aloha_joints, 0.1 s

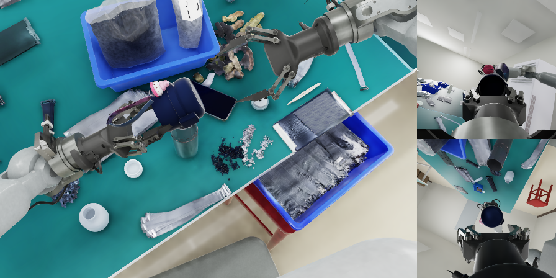R joints 77 25 -128 89 -96 -37 65, 454 -166 444, 5 97 -25, -92 -5 -38, 89. L joints 154 49 -88 -86 -116 -29 61, 457 -45 395, -1 -95 30, -94 11 32, 73. Camera 118 4 1064, 36 -14 -92, -37 -93 0
[2.686, 0.849, -1.529, -1.502, -2.018, -0.510, 1.068, 0.82, 1.345, 0.437, -2.227, 1.556, -1.670, -0.647, 1.132, 1.00]

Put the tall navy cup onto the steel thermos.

[2.686, 0.849, -1.529, -1.502, -2.018, -0.510, 1.068, 0.36, 1.293, 0.494, -2.196, 1.526, -1.676, -0.645, 1.156, 1.00]
